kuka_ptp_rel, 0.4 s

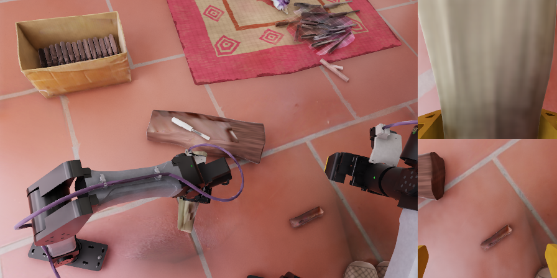R joints -13 77 98 -82 -6 -10, 280 -348 323, 50 -1 -87, -2 -100 0, 93. L joints -56 106 76 -52 -8 -59, 223 8 76, 19 -3 -98, 5 -100 4, 64. Camera 1 1 865, 45 -2 -89, 18 -98 11

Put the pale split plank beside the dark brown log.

L: PTP_REL {A1 -0.45, A2 4.16, A3 -2.62, A4 6.45, A5 -0.08, A6 0.12}
L: GRIP(37.7)
